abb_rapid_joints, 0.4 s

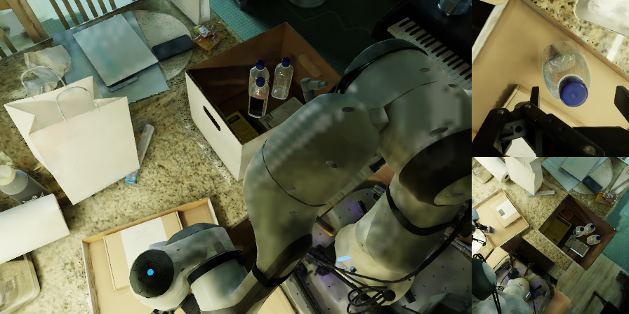R joints 14 12 51 -139 -17 146 62, 193 448 181, -1 0 -100, -29 96 0, 80. Camera 50 408 1067, 36 -29 -89, -63 -78 1
MoveAbsJ [14.4,11.9,50.9,-139.3,-16.8,146.3,62.4], vmax, fine, tool0;
g_MoveTo 80.0;

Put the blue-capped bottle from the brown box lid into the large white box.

MoveAbsJ [15.7,12.7,49.4,-140.2,-19.7,147.7,64.8], vmax, fine, tool0;
g_MoveTo 39.7;
